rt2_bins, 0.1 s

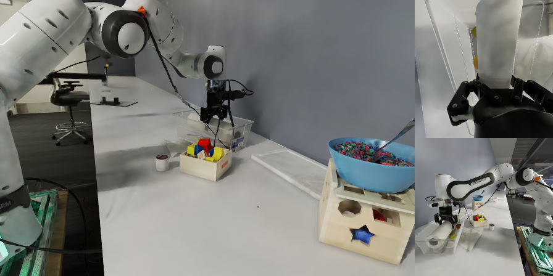R 697 282 63, 0 1 -100, -96 -27 -1, 78. Camera 213 -620 362, 43 85 -32, 90 -44 4

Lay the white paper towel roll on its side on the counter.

0 124 128 144 128 128 126 146
